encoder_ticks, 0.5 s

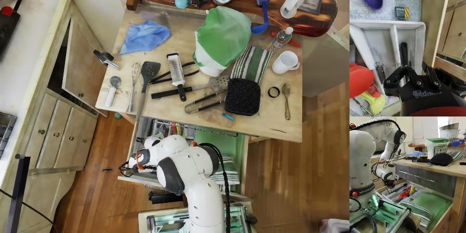R joints 2 66 24 -119 13 201 16, 490 282 -316, 22 34 -91, 30 87 40, 41. Camera 342 88 914, 23 -2 -97, -9 -100 0
2070,2798,2319,692,2197,4334,2225,41

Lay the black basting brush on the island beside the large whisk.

2489,2777,1983,812,2391,4137,2323,41
